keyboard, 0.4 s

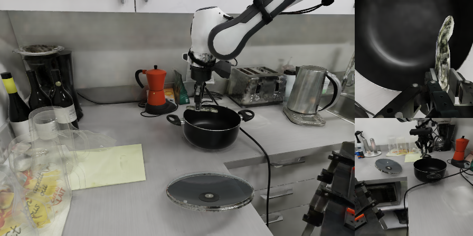R 88 341 747, 0 100 5, -23 5 -97, 22. Camera 509, 1 47 88, 100 -2 0

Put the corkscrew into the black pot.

> d26 f9 w37 k1 x22
